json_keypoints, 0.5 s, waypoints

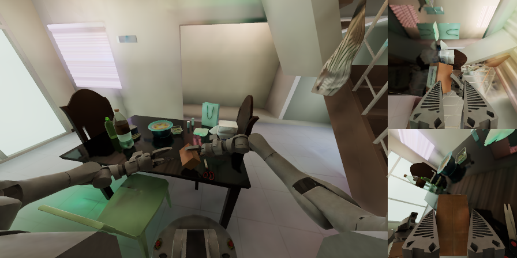R 463 24 128, 39 75 -53, 24 -64 -73, 108. L 399 158 173, 50 -87 0, 0 0 100, 67. Base. Camera -120 21 631, 88 -1 -48, 0 -100 2
{"right": {"points": [415.8, -66.9, 191.6, 447.1, 64.3, 174.9, 478.3, -17.0, 81.7]}, "left": {"points": [339.3, 262.1, 173.1, 399.1, 158.0, 216.4, 398.6, 157.9, 129.3]}, "base": [0.0, 0.0, 0.000]}

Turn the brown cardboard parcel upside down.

{"right": {"points": [416.3, -37.7, 193.9, 442.5, 80.1, 137.1, 484.6, -13.5, 81.8]}, "left": {"points": [338.5, 262.5, 171.8, 397.8, 158.1, 200.6, 397.5, 158.0, 143.0]}, "base": [-0.3, -0.2, -0.001]}
